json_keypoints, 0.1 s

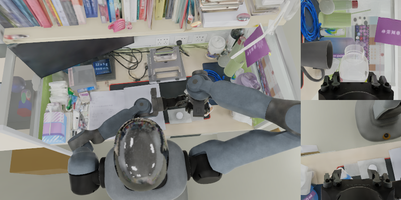R 253 -264 235, -5 -14 -99, 17 97 -15, 64. L 350 -295 172, 8 -100 -1, 0 -1 100, 57. Camera -49 -21 1299, 34 -2 -94, -8 -100 -1
{"right": {"points": [258.9, -246.3, 353.8, 245.7, -304.4, 241.5, 259.7, -222.9, 228.9]}, "left": {"points": [340.5, -175.3, 172.8, 350.2, -295.2, 210.6, 350.4, -294.6, 133.2]}}

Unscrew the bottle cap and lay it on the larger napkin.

{"right": {"points": [258.9, -246.4, 353.8, 245.7, -304.6, 241.6, 259.8, -222.8, 228.9]}, "left": {"points": [324.9, -115.9, 146.0, 339.6, -232.4, 176.7, 343.2, -235.7, 140.1]}}
